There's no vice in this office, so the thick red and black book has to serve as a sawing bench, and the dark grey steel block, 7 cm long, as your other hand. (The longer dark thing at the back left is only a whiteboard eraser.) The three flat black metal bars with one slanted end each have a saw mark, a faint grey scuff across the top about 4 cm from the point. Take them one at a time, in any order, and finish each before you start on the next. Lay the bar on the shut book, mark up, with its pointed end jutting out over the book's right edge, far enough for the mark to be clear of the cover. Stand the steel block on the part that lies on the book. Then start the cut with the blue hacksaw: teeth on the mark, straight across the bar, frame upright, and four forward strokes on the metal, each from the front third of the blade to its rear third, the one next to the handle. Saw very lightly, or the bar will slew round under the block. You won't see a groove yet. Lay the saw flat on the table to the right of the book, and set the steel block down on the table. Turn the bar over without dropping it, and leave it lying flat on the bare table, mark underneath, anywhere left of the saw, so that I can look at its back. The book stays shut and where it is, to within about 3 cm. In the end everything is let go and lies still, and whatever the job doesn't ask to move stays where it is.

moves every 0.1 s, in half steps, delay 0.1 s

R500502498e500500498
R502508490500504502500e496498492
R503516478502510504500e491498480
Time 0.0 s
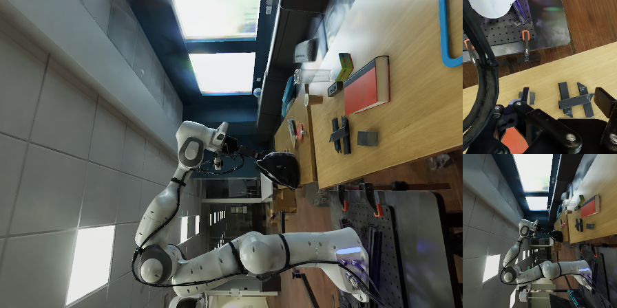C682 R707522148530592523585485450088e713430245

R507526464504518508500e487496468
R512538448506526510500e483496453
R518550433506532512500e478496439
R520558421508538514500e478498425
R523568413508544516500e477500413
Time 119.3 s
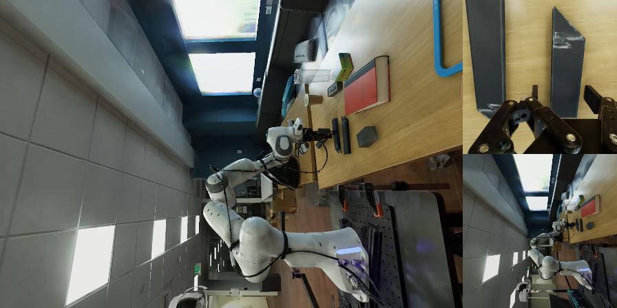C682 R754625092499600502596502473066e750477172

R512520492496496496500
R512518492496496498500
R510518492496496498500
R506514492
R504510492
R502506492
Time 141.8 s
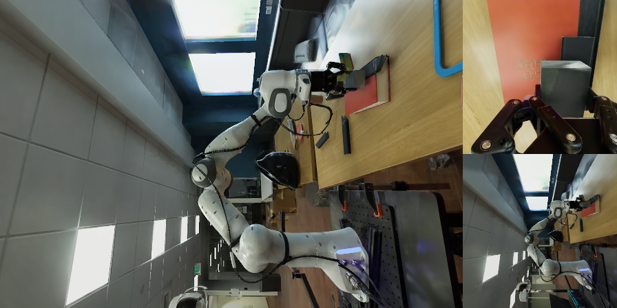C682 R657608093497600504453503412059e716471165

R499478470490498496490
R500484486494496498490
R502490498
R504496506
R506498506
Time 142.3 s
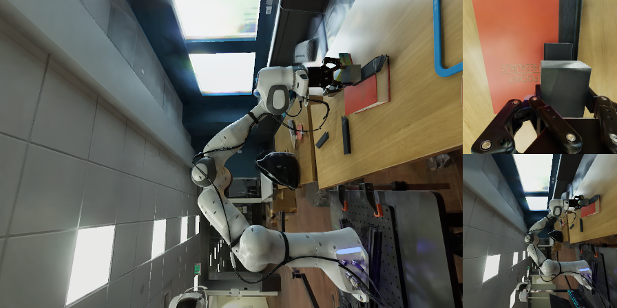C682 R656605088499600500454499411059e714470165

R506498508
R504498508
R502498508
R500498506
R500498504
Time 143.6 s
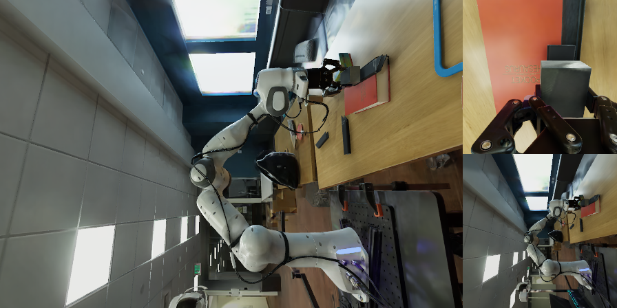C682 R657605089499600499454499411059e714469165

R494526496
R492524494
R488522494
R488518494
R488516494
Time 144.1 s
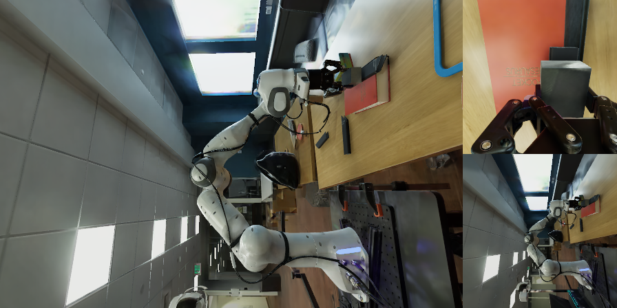C682 R658606089499600499455499411059e714470165

R488514492
R488514492
R490514492
R492512492
R494508492
R498504492
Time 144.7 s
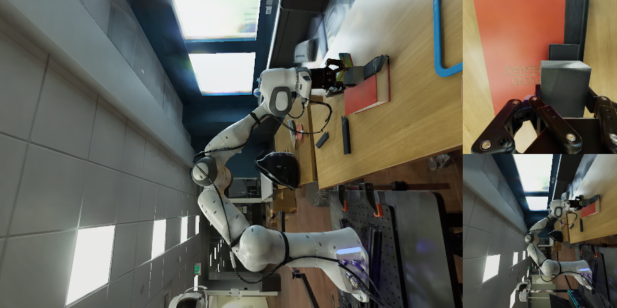C682 R657608089499600500454499411059e714471164

R500500494
R502498498
R502498500
R502498504
R502498504
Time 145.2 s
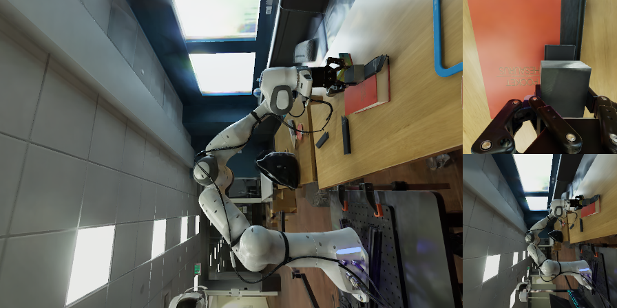C682 R656608088499600499454499411059e714472164

R502498504
R502498504
R502498504
R502498504
R502498504
R502498504500500498529
R502498504500500498529
R502498504500500498529
R502504508502500498522
R505518518504500500512
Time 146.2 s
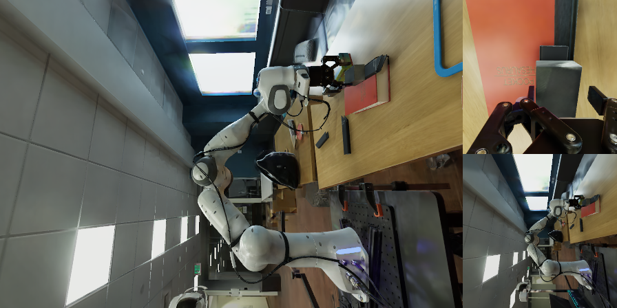C682 R656605086499600497454497411080e713471164

R505528522506500500500
R505528518
R502522510
R500514502
R498506496
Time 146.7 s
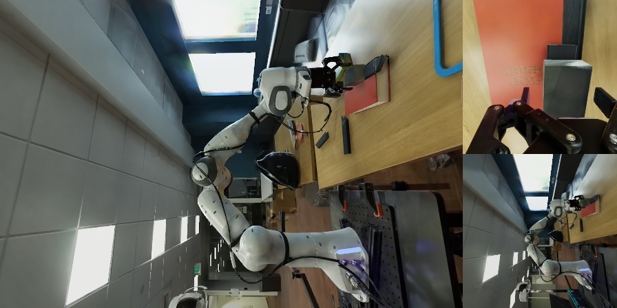C682 R657608089500600499454499411088e713471164

R498502492
R498498490
R498498490
R494456496
R490414504500502504500
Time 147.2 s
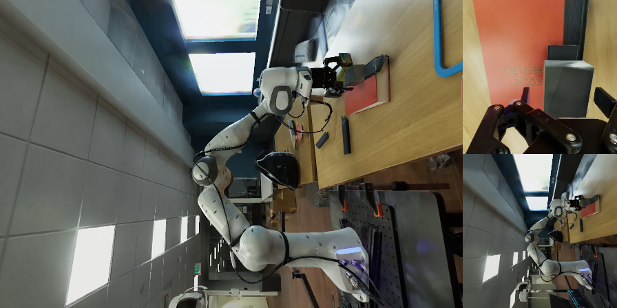C682 R657608088500600499454499411088e714470165

R471404527504502508491
R462406551508502510491
R466428563510502510493
R458458579512502512489
R455478587514502514489
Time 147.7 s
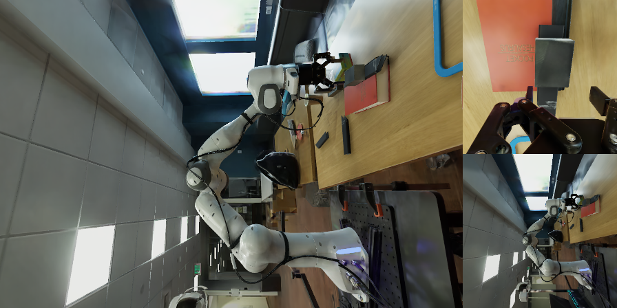C682 R649595090493600500455497411078e715466167

R447488594514504516491
R456490577510504514500
R452490573508502516490
R448492574509502518490
R442492580509502520492
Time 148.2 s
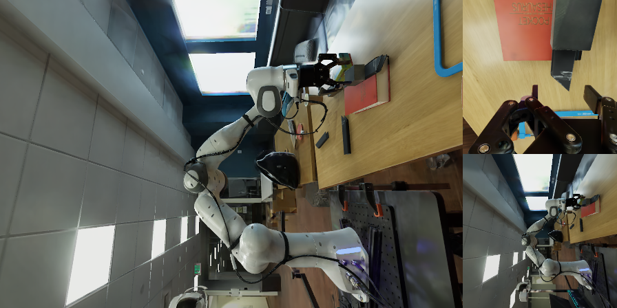C682 R637594103485599508455500411057e715464169

R454494567509502518500
R450500570509500518494
R446504570509500520494
R436510576509500522495
R448510564509500518500
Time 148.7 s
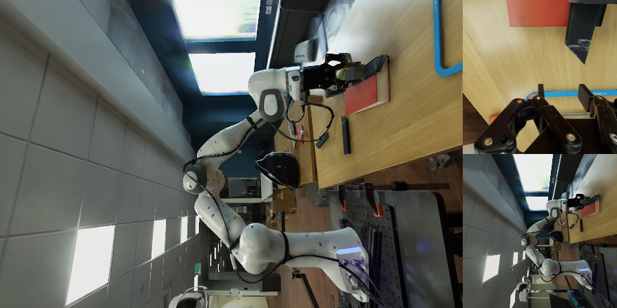C682 R628595113477597512455500411051e715464169

R446514564509500520500
R444518564511500520500
R434524570511498522500
R446520560509500518500
R442524562509500518500
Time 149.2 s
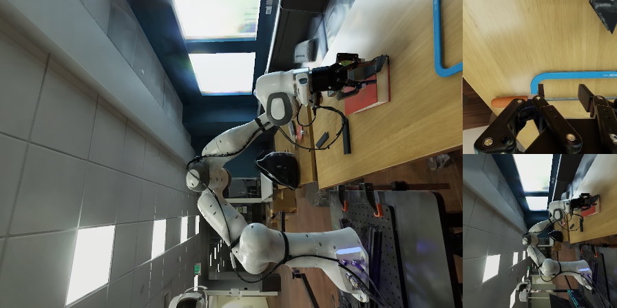C682 R618599124468593517455500411051e715468166

R438526564509498518500
R430530568509498520500
R440526560509498518500
R440528560509500518500
R440530560509498518500
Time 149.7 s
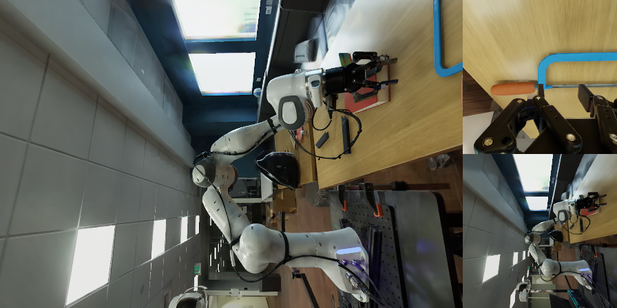C682 R608604135459589521455501411051e714475162

R434534564509498520500
R444528556506500516500
R453548541504500512500
R463560525502500510500
R468570511502500508500
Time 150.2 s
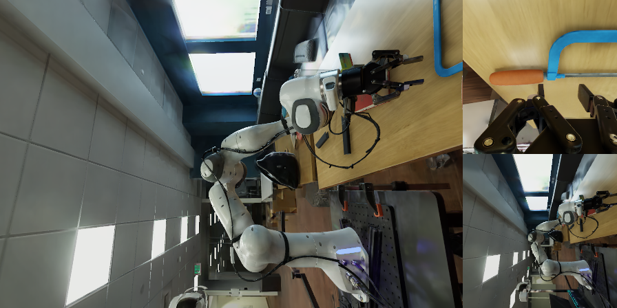C682 R598610144451584525456501410051e712483159

R472560503500500506500
R478554499
R484546494
R488540494
R490534494
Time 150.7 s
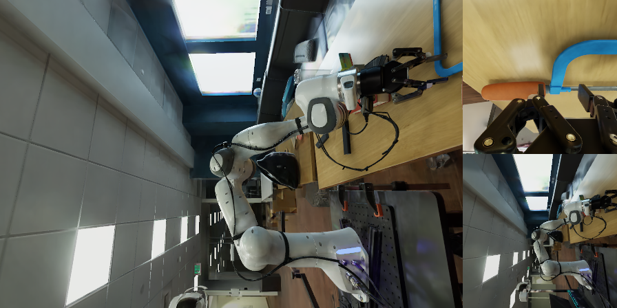C682 R596621146449582527456502410051e709492156

R492528494
R492526496
R492520496
R498516500
R502512504
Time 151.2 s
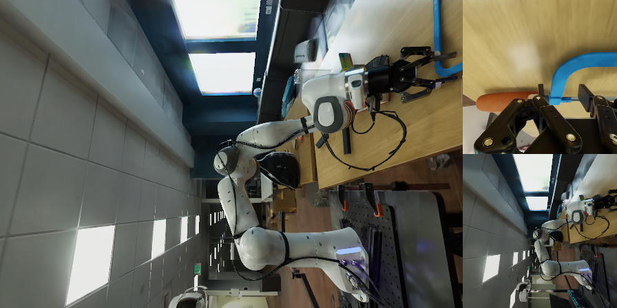C682 R595625146449582527456502410051e708496155

R506508506
R504506504
R502502504
R500500506
R500500506
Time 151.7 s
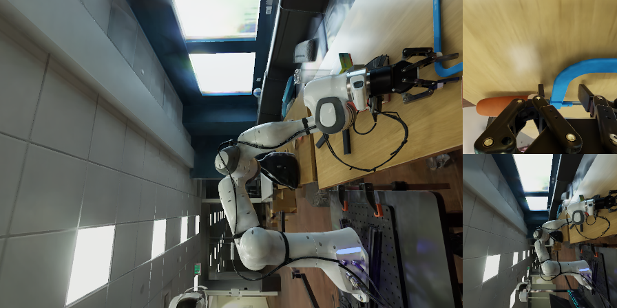C682 R596626146449582527456502410051e708497155

R500500506
R500500506
R502500504
hold
R502496500
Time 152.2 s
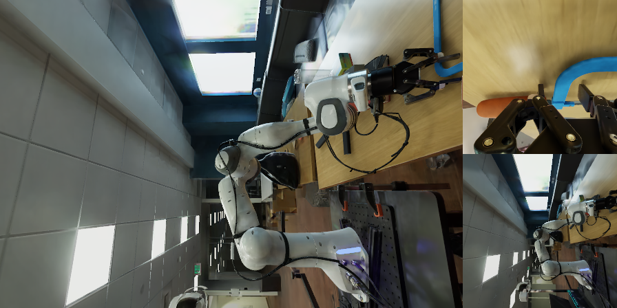C682 R596627146448582526456500410051e707497155

R504496498
R504496498
R504496498
R504496500
hold
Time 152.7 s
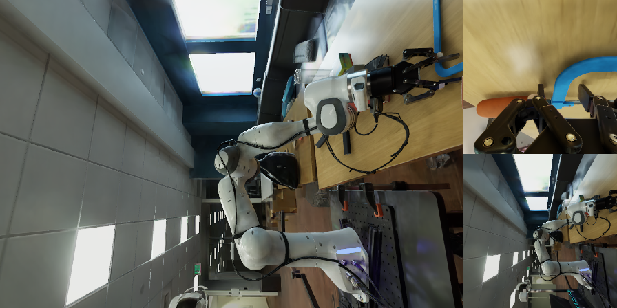C682 R596627146448582525456500410052e707496155

hold
hold
hold
hold
hold
R498502500502498500460
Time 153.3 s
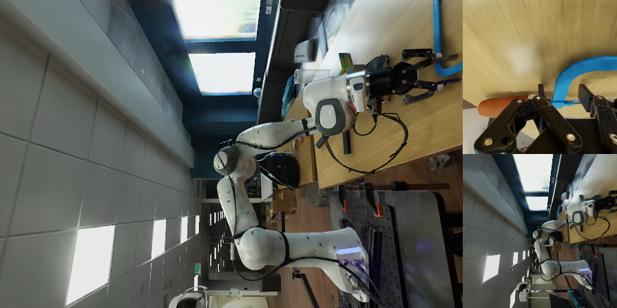C682 R596626146449582525455500410052e707496155

R498502500502498500460
R498502500502500500460
R498502500502500500462
R498502500502500500472
R498502500500500500480
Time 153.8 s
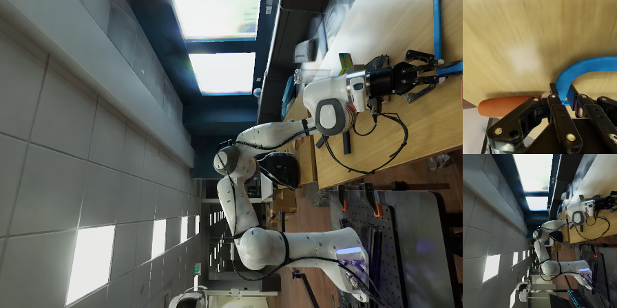C682 R596626146449582525456500410020e706495155

R498502500500500500480
R498502500500500500480
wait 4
R498492500494500484490
R498484500485500470490
R498476500479500457490
R498466500472500447490
R496456500470500443490
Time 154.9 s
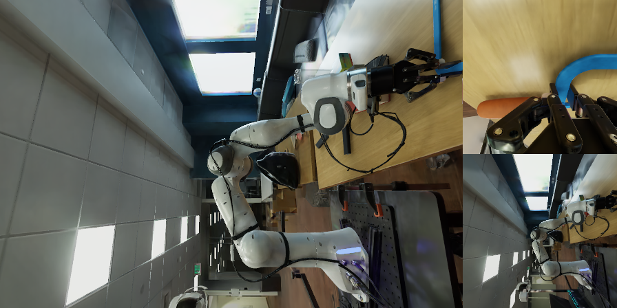C682 R596626146459589521456501410020e697488159

R500450500470502443490
R502444496470500445490
R506442492472500447490
R512436486472498449490
R517434479471500451490
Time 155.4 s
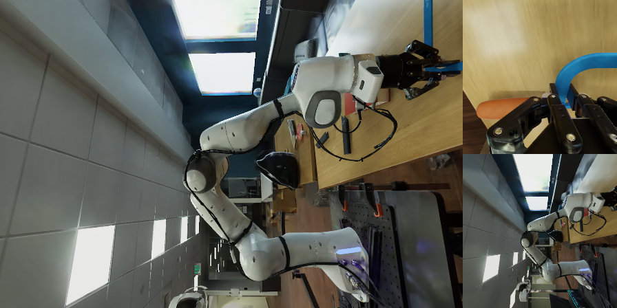C682 R594620149493600506456502410020e669471178

R531422473471500451490
R543412469470502449490
R561392464470502449490
R575378458470502449490
R593376453471502451490
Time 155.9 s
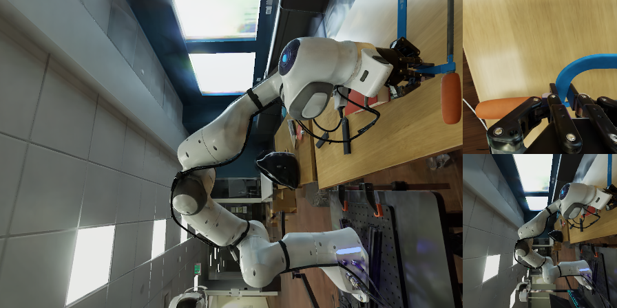C682 R598607148525596490456502410020e660463193

R607382451471502451490
R613408451475504455490
R615432455477504459490
R611454461481504465490
R615474463481506469490
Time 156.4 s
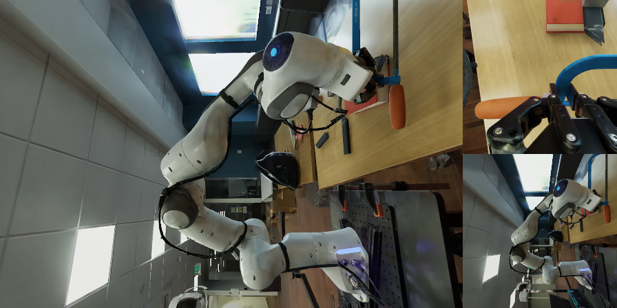C682 R614589140551582474455500411020e660457201

R617482464483506470490
R621486462483508470490
R597484473487506476490
R599484479485508476490
R602484483485508474490
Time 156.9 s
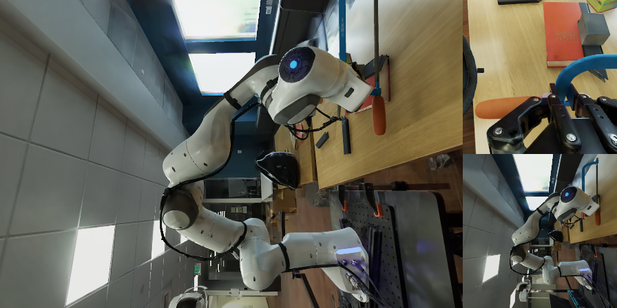C682 R629590134561572466453498412020e660456201

R608484487485508474490
R612486503487508474490
R615488519487506476490
R603486525489506480490
R593486543492506484490
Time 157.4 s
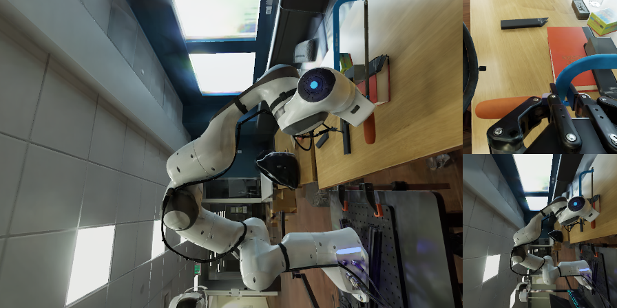C682 R645591134569560459451497413020e660456202

R586484557494506488490
R580484566496506490490
R564480550498506492490
R553482546498506496490
R545484543
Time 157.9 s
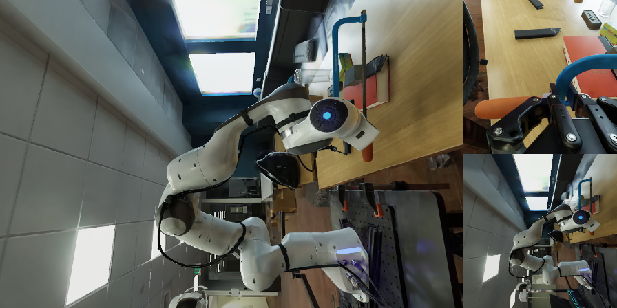C682 R656592144572555457450497413020e661453206

R543486541
R539488539
R535490533
R531490527
R527490523
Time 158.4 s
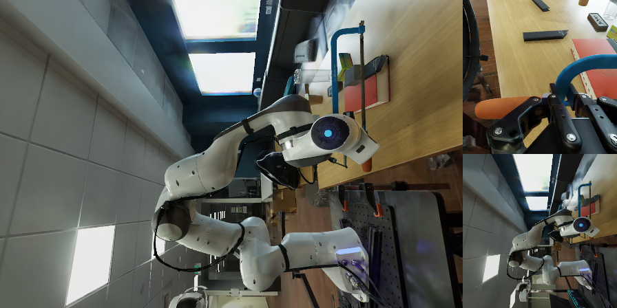C682 R660592150572554456450496413020e663451208

R527490519
R525490519
R525492519
R522492515
R520490511
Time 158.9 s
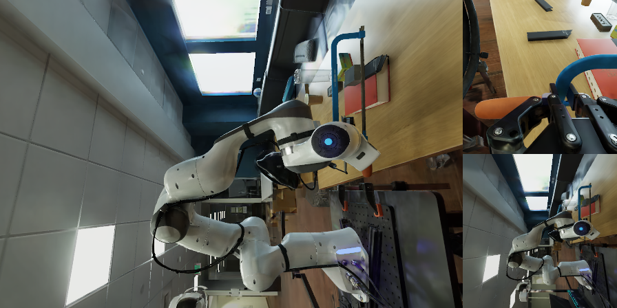C682 R662592154572554456450496413020e663450209

R518490507
R516490504
R514490504
R514490502
R514490502
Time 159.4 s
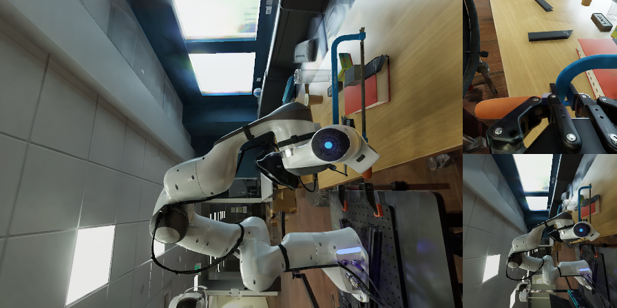C682 R663592155571554455449497414020e664449210

R510492502
R506496500
hold
hold
R500504498
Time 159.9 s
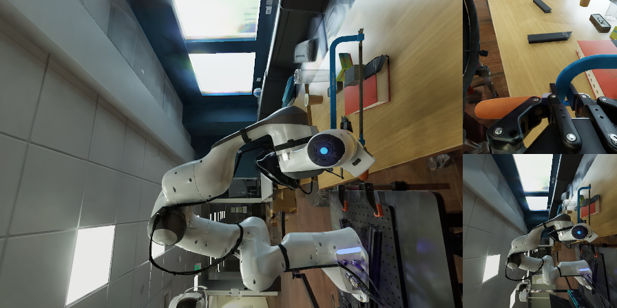C682 R664591155571554455448497415020e666447210

R500504498
hold
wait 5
R502532496500498496490
R504562494498496492490
R504568494498496492490
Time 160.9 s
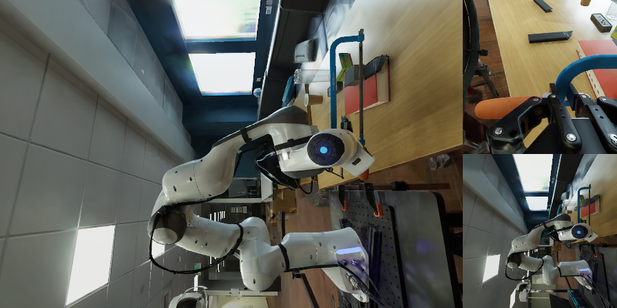C682 R665592155571554455448497415020e665448209

R500588490498496494490
R496598488
R496576486
R483548461
R470528437
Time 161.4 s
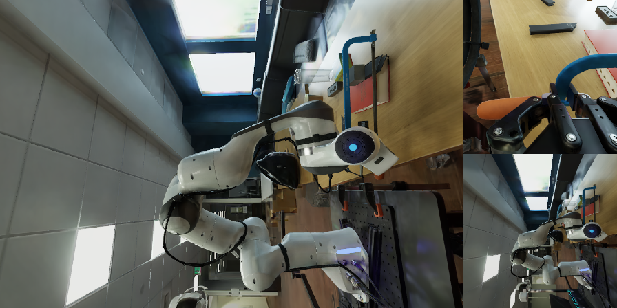C682 R665604155573552455449497414020e657458204

R468516433
R464512421
R463512417
R470512429504500494490
R468514425504502494490
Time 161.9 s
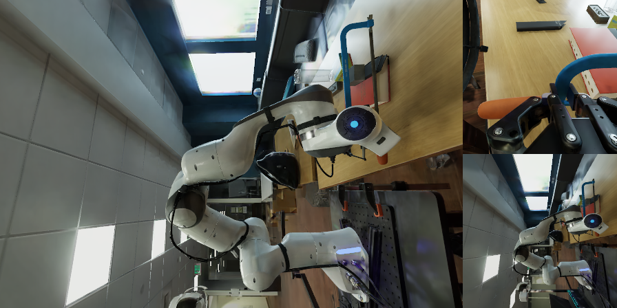C682 R659605143572553455450495413020e656462200

R464514421504502494490
R470514433504502492490
R466516427504500492490
R464516421504500492490
R468518433504500494490
